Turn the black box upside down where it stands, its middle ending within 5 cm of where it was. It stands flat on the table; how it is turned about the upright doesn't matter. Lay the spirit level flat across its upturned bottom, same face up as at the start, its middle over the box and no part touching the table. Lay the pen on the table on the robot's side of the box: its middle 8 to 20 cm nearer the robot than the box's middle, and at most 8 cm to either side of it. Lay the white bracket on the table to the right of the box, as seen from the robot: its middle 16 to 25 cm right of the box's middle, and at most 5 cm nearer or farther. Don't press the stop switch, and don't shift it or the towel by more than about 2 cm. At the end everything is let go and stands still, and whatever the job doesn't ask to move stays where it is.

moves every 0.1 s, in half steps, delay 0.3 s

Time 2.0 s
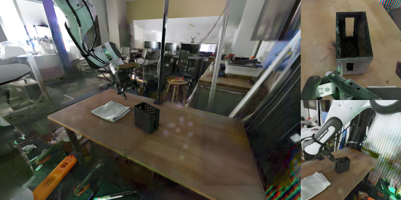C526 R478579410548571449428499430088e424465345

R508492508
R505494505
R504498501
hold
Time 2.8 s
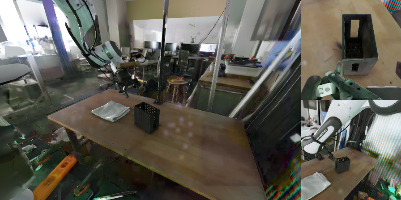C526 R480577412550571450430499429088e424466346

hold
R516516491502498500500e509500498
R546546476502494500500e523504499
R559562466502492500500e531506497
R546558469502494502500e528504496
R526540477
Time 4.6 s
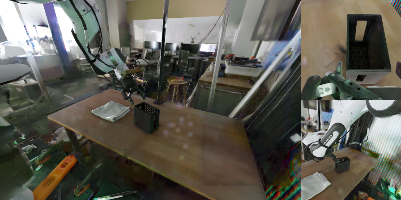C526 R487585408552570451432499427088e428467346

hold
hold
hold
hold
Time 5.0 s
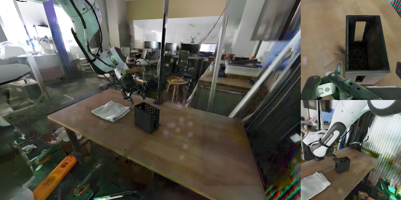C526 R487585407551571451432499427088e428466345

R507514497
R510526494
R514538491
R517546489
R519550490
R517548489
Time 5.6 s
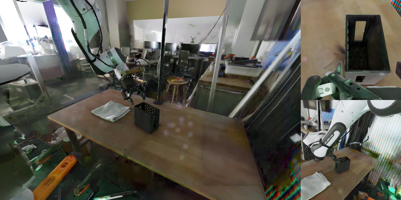C526 R488586407551571452432500427088e428466346

R516540493
R513528497
R510516500
R507510504500500498460
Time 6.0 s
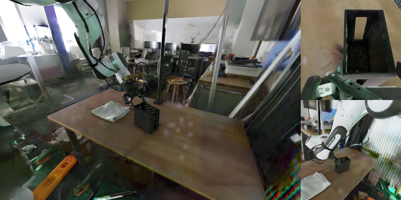C526 R489592405551571452432499427088e430468346

R507506504500500498460
R507506504498500498460
R508506502498500498460
R508506502498500498460
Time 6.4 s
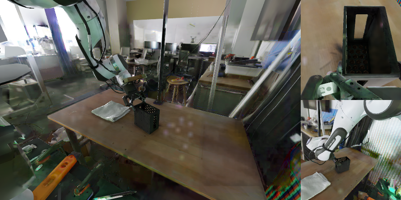C526 R490594404551571452432499427083e430469347

R505506503498500498460
R503498503
R503490505
R501482504
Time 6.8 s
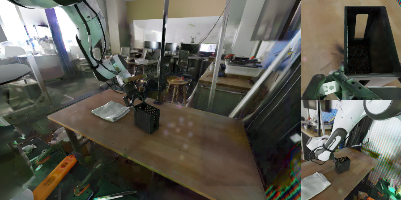C526 R490594404551571452432500427080e430469347

R501474504
R501474504
R499474504
R499474504
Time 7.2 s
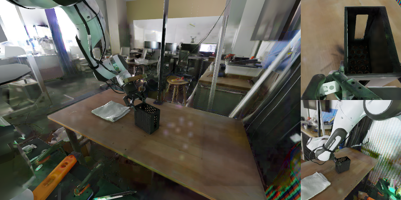C526 R491594404552571452432500427080e430469347

R497476503
R497476503
R497476503
R496478501
R497480497
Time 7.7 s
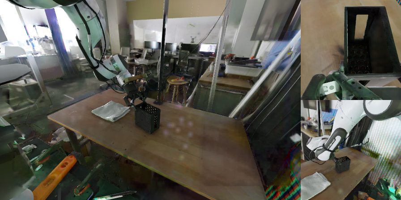C526 R491593405552571452432500427080e430469347

R495484495
R495490495
R495496495
R495500495
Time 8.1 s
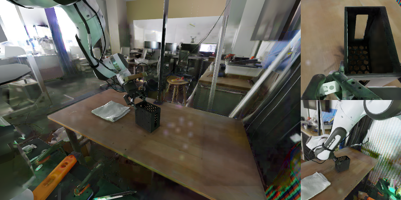C526 R491591405552570452432501427080e430469347

R495504495
R495504495
R495504495
R495504495
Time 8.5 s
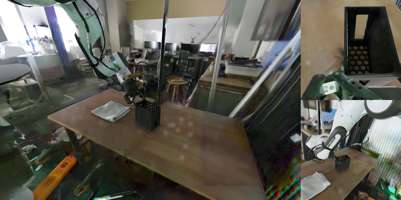C526 R491590405553570452432500427080e429468347

R497504497
hold
hold
hold
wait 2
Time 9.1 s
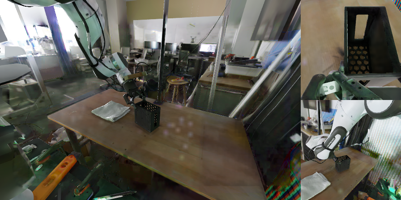C526 R491591405552570451432500427080e430468346

R505486497511500513490
R510472492523500526490
R515462487531500534490
R521452480537500537490
R518452475538500539490
R512460476538500539490
R509468477539498537490
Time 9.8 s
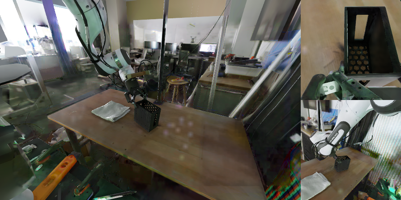C526 R492588405543580458431499427080e432463341

R507476479539498537490
R508484481539498537490
R510486482539498537490
R514490483539498535490
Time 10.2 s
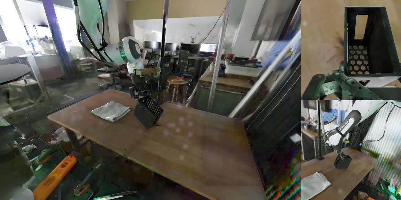C526 R495582402524594475430499428080e437453328

R518494485540498533490
R519498488540500533490
R519502488540500533490
R521508490540500533490
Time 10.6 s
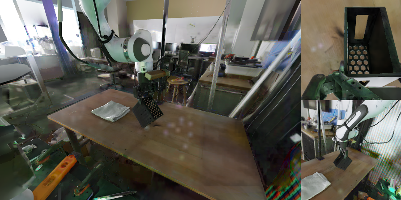C526 R497580399504600493431498428080e441449319

R523512491540500533490
R526520494540500533490
R525528497539500535490
R525538499539500537490
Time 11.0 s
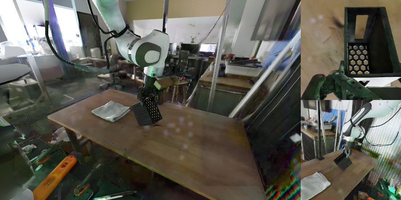C526 R498580395484598513430498428080e446448312

R526542504539500537490
R530544511540500540490
R533546516542502540490
R533546520536502533490
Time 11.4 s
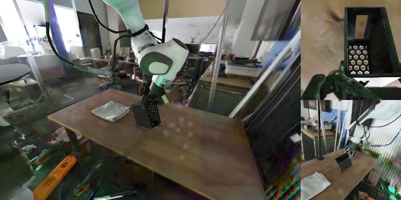C526 R500583391468590530430499428080e454450307

R532546523529502525490
R525542526519500516490
R520538531514500511490
R516524530509500506490
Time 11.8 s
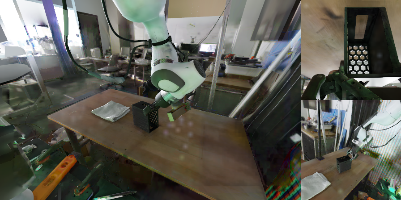C526 R501589388454577544430499428080e465457302

R517514526507502506490
R516510520505502503514
R517508516505502503508
R517508516505502503508
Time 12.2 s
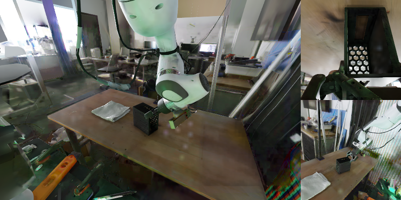C526 R502593390450572547431499428080e470462301

R517508516
R514512511
R511514507
R503508507490496490500
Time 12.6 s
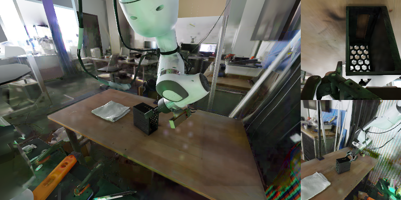C526 R503593391450572548430500428088e471463301

R496498509479490477500
R490492510467488464500
R485488511459488456500
R482482506456492451500
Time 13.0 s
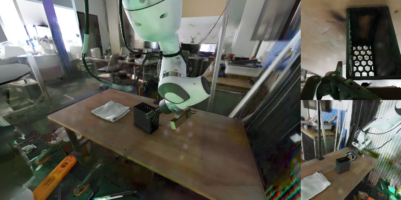C526 R504594392450571549431500428088e472465303

R478480497454496451500
R478480487454500449500
R481482484456502447500
R482482482458504448500
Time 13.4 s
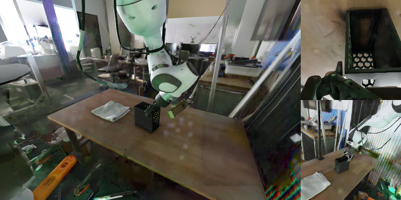C526 R502595398460585534436500424088e466462310

R481480484460504448500
R482480488462504449500
R483478492464504449500
R482476496464504449500
